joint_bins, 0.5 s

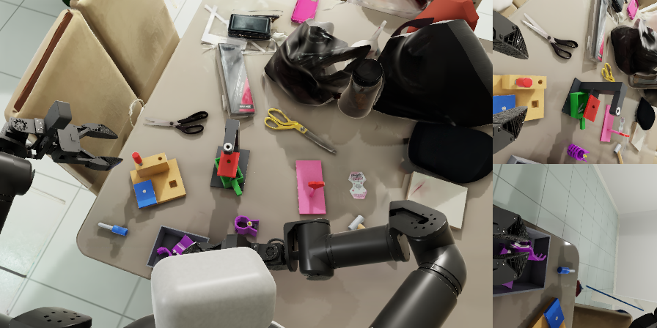R joints -86 -40 131 -121 -57 -10 -5, 259 110 85, 3 91 -42, 100 -3 0, 14. L joints -26 61 -11 -98 22 36 -73, 505 304 189, 29 -70 -66, -93 -38 0, 65. Camera 32 -48 1164, 42 2 -91, 7 -100 1

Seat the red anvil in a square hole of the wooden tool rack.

130 126 124 134 128 126 138 36 128 128 128 128 128 128 128 183
